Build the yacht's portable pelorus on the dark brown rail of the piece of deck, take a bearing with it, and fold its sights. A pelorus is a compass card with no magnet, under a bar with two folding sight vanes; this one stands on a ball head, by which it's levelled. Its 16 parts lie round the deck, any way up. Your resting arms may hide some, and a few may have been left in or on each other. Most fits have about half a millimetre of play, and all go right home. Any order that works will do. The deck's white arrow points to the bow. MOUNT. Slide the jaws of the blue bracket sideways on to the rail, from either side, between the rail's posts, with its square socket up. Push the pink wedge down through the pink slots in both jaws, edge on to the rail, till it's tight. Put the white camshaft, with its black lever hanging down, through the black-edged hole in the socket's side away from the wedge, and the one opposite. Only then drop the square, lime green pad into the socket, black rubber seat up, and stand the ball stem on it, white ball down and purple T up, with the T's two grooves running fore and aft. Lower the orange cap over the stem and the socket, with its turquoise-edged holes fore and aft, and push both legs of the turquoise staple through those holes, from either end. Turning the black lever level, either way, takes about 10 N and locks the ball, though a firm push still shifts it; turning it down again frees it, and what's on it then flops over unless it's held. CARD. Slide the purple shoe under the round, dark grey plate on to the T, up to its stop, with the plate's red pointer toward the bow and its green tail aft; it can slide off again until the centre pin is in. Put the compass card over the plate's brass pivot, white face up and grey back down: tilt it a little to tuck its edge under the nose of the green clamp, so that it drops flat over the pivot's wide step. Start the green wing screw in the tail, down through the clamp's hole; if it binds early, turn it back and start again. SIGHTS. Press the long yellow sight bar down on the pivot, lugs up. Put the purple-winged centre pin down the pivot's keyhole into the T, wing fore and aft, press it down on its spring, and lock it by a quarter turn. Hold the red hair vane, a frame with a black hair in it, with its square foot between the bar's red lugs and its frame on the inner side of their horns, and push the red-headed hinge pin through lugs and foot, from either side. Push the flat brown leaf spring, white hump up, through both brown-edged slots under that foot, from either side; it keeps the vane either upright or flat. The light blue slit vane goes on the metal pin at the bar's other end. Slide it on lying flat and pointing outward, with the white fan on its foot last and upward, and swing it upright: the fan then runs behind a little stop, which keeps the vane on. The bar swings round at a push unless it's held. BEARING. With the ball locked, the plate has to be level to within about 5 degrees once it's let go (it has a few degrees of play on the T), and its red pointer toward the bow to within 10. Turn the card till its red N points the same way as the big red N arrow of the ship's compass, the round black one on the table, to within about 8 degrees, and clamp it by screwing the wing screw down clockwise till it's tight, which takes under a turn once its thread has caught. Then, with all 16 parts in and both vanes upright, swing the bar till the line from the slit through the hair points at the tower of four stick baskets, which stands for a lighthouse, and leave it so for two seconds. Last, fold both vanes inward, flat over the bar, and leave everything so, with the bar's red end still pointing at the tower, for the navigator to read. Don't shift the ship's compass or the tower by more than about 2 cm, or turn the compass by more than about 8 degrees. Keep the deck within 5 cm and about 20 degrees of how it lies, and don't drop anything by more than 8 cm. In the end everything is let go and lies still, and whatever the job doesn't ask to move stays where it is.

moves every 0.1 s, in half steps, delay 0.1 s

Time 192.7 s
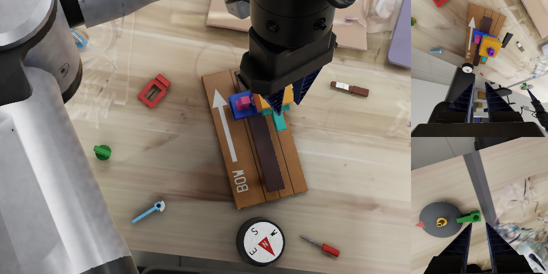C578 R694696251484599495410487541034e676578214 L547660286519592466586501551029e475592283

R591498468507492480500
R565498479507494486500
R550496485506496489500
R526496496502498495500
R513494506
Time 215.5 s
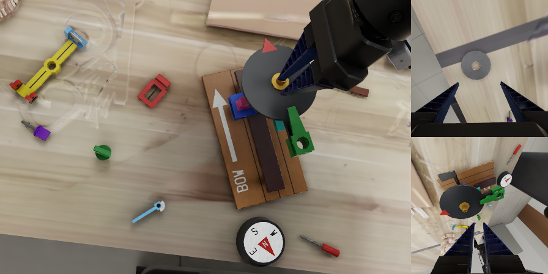C578 R546660293464588470503469405022e624600271 L399697277479597511539498592103e429593218

L472508500500494506500
L491504499
hold
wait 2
L496518501501500502500
L495532504501500504500
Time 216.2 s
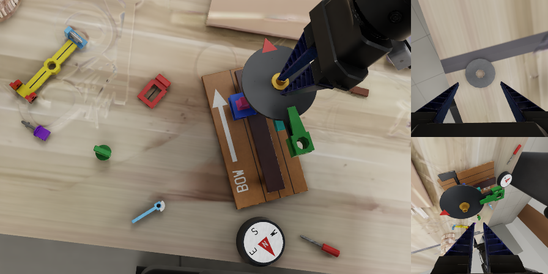C578 R546660293464588470503469405022e624600271 L394699277475596510535500594103e429596219

L498534505503500503500
L498526505503500503500
L499518503
L497514503501500502500
L495512504
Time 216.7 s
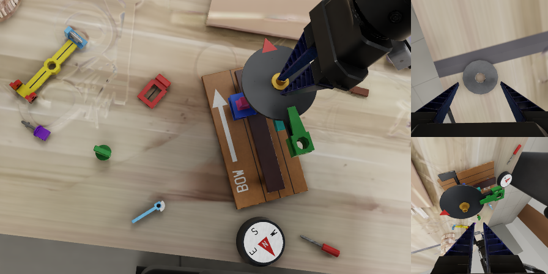C578 R546660293464588470503469405022e624600271 L394706277472595511535499594103e430601220

L497512503
L497510503
L497510503
L497510503
L497508503
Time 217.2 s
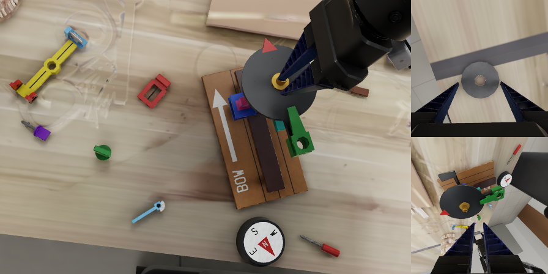C578 R546660293464588470503469405022e624600271 L393709278472595511535499594103e431604221

L499504503
hold
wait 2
L499504503502502499500
L499508503502504499500
L500506500500502500460
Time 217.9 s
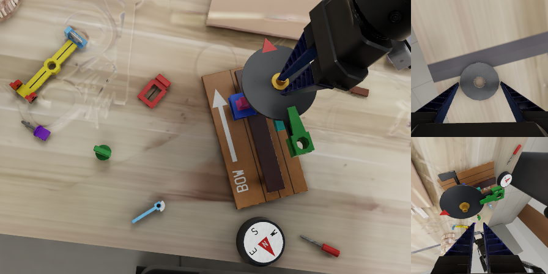C578 R546660293464588470503469405022e624600271 L393710278472595512536499593103e432605221

L500502500500500500460
L500500500500500500460
L500500500500500500460
L500500500500500500460
hold
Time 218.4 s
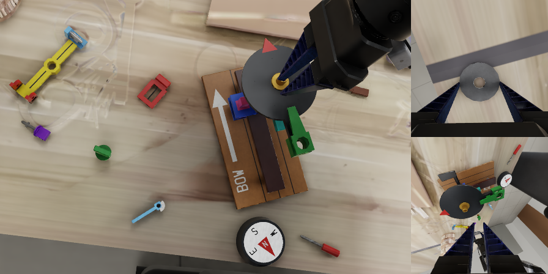C578 R546660293464588470503469405022e625601271 L393711278472595512537499593097e432605221

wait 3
R508496503511496513540 L500488500
R516490507526494526540 L500474500
R528486506538492541540 L514458503499500496490
R532480505547488553540 L527450504497500493490
R537480507550488555537 L560452511496498484490
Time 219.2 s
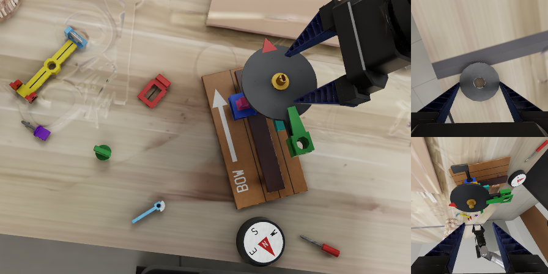C578 R550657296445583487513493401074e639606262 L394705278474596512536498593097e430601220

R535478506548488556521 L589460512495496476490
R537478507548490556507 L604464517493498472490
R539478511548492556500 L601464516493498472490
R541478512546492557500 L601462520495498472490
R538478515545490560500 L600462519493498472490
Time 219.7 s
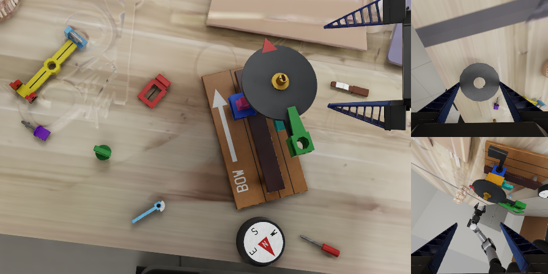C578 R559650298411545509516547413102e654620239 L417695281496600506532496595097e429594222

R536482514540492553500 L601462520493498472490
R531484513534494547500 L602462520496498474490
R521488509524496534500 L602462518496498474490
R514492509517498526500 L601464516493498472490
R506494504510498513500 L602464518493496472490
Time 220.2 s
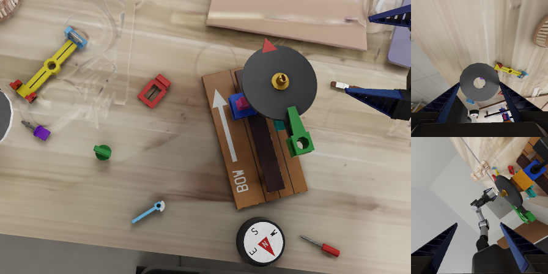C578 R567646301401504510497575434102e644633234 L443686285520598500528494596097e429595225

L604464517493496472490
R497498497 L604462517493498472490
R497498497 L601462516493498472490
R497498497 L601464516495498472490
R497498497 L603464515495498472490
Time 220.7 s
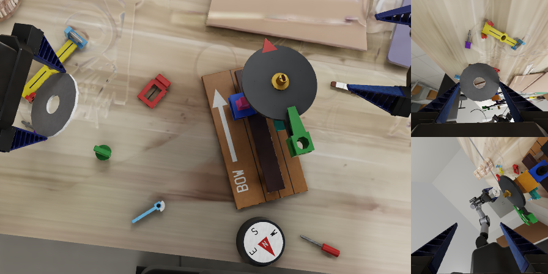C578 R567645301400501510494577436102e642633236 L470677289544590496522493597097e431600231

L603462515493498472490
L603462515493498472490
L602464513493498472490
L602464513493498472490
L602462513493498472490
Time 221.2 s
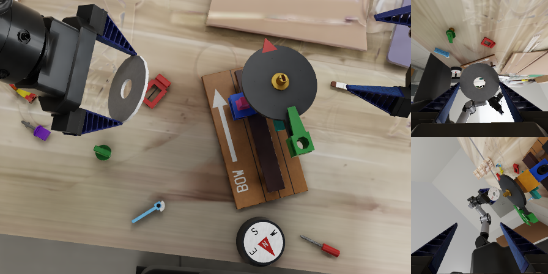C578 R567645301400500509494577436102e642633236 L496668293565575493517494598097e436607236

L601460516495498472490
L601462516495498472490
L603462515493498472490
L603462515493498472490
L601462516495496472490
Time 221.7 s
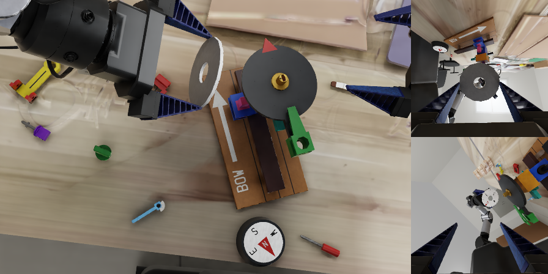C578 R567645301400500509494577436102e642633236 L522658297582556491513496599097e443617243

L598462515493496471490
L600462514493498471490
L588466515495498476490
L575472511496498480490
L555478508496498484490
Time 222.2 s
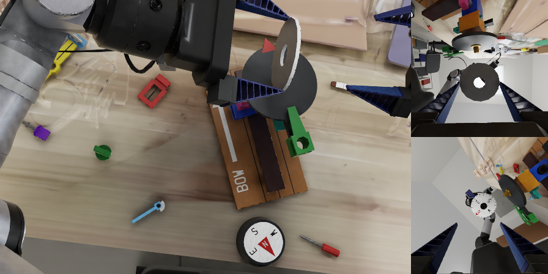C578 R567645301400500509494577436102e642633236 L546649301594534491510498600097e453626248

L541484505496498489490
L519492505498498494490
L507496502
hold
hold
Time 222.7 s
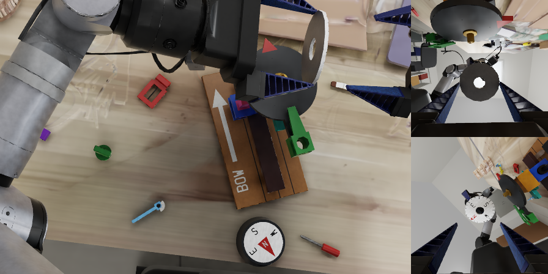C578 R567645301400500509494577436102e642633236 L553646302596528492509500600097e457629249

hold
R494502502473500502500
R490502502446502504500
R487504501437502504500
R491506499439500503500
R492506501439500503500
R490506502439502503500
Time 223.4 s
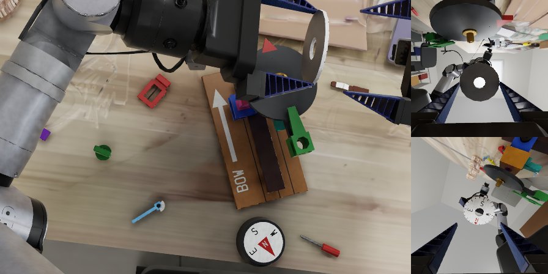C578 R564645302400501510491537407102e643633235 L553646302596528492509500600097e457629249

R490504502439502503500
R491506499437500504500
R491506499437500504500
R491506499439502503500
R486504501448502504500
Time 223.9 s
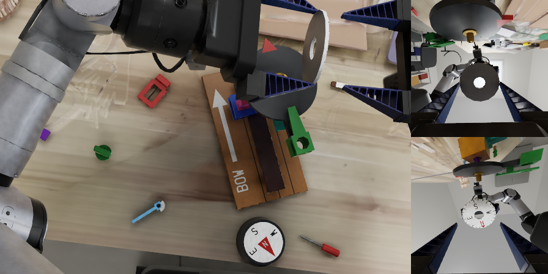C578 R561646302400502510490478403102e645632234 L553646302596528492509500600097e457629249

R478506500456500502500
R473504502477500501500
R471502503
R481502501
R491500499
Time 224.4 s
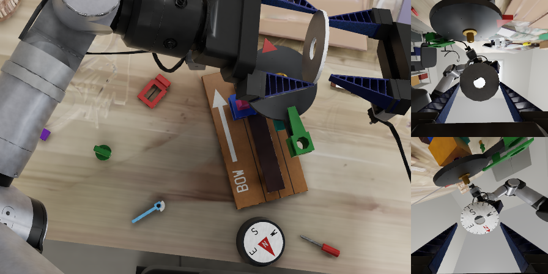C578 R556647302401503510490455411102e645632234 L553646302596528492509500600097e457629249

hold
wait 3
R496500500
R491500499
R489500500497498499500
R487500501
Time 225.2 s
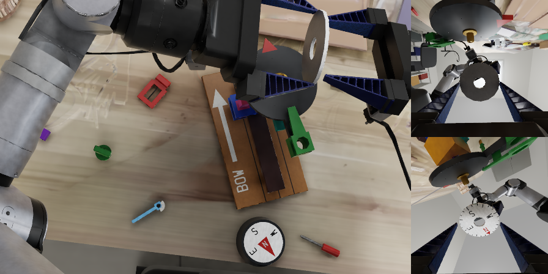C578 R554647302401503509490455411102e644632234 L553646302596528492509500600097e457629249

R492500501500500500460
R497502499500500500460
R500502500500500500460
R500502500500500500460
R500500500500500500460
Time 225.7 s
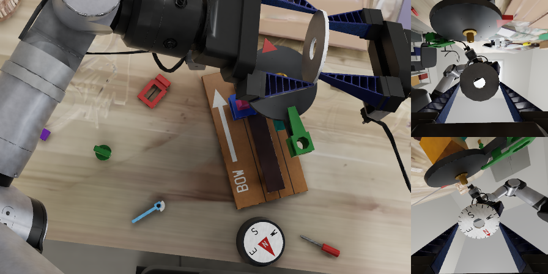C578 R553647303400504509490454412097e644632235 L553646302596528492509500600097e457629249

hold
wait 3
L500500500500500500514
L500500500500500500507
L500500500500500500506
hold
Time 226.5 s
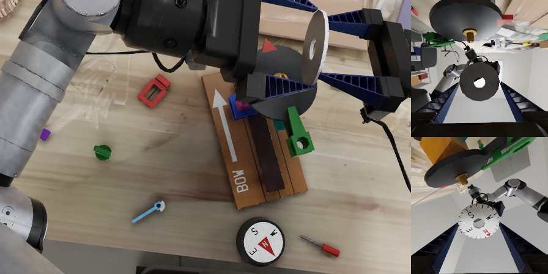C578 R553647303400504509490454412097e644632235 L553646302596528492509500600102e457629249

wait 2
L484496502
L473494502
L469496504
L481500501
L483498500
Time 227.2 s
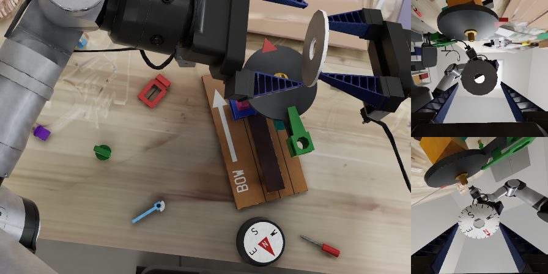C578 R553647303400504509490454412097e644632235 L549645303596528492509500600103e456628249

L483498500
L483498500
L486500501
L487500501
L487500501
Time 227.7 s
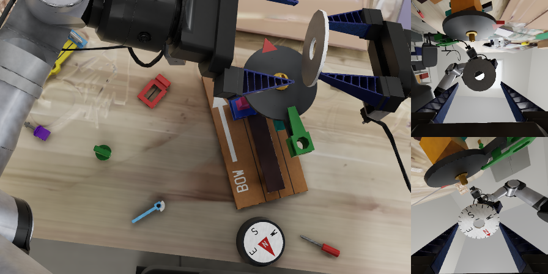C578 R553647303400504509490454412097e644632235 L546644303596528492509500600103e454627248

L487500499
L487500501
L494500500
hold
hold
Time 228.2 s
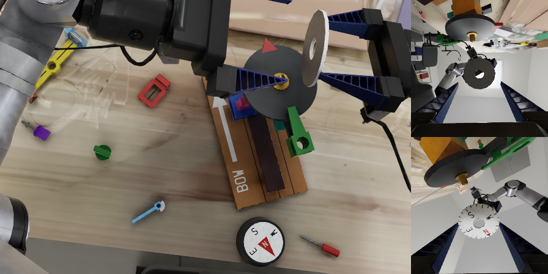C578 R553647303400504509490454412097e644632236 L544643303596528492508500600103e453626248

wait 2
R499504498509492494490 L483498494516506507500
R497506497517482489490 L470494488530512512500
R495508498528468483490 L453486484546516518500
R494510496537460479490 L442482480557522525500
R494510500538458476490 L437478478562524527500
R496512500536458477490 L437478478564524526500
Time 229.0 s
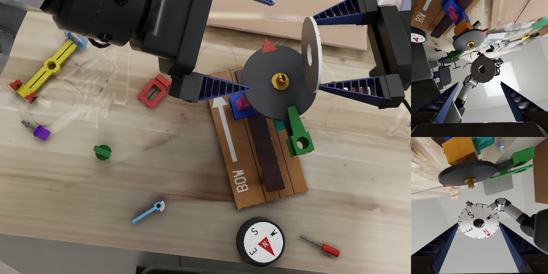C578 R552649301402517487509476403097e638625249 L533641300589545493525466591103e446619246

R496512500538458476490 L437482478563522524500
R496512500538460476490 L439482477562522525500
R496510500538458476490 L446484478555520524500
R496510500538458476490 L452484482547518520500
R496510500537460474490 L464490486534512515500
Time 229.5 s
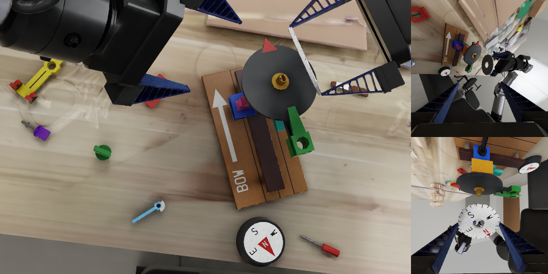C578 R551652300419546463544504410097e625611267 L518636295577564506551434555103e436609237

R497512497537458474490 L475492491524508512500
R495512498538456476490 L487496494513506506500
R496510500538458476490 L495500498
R497510499538458476490
R496510495538456476490
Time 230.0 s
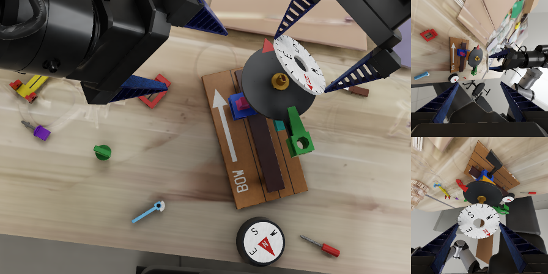C578 R551655300448575458576517437097e613599274 L513635293573567512558430541103e434607232

R492510497538456476490
R495510498539456478490e487458510
R495510498539456478490e490456508
R505512502539456474490
R500512500540456476490
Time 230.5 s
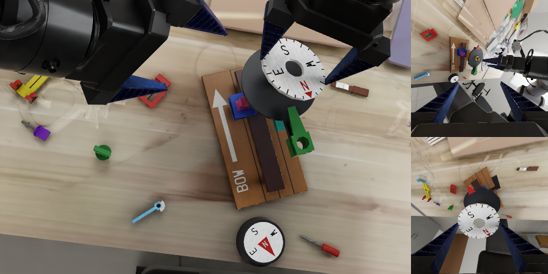C578 R550658299480594474596514476097e608590276 L513635293573567512558430542103e434607232

R495512498541456477490
R495524493526468483490
R496536495515480490490
R499536498507492495490
R499528496
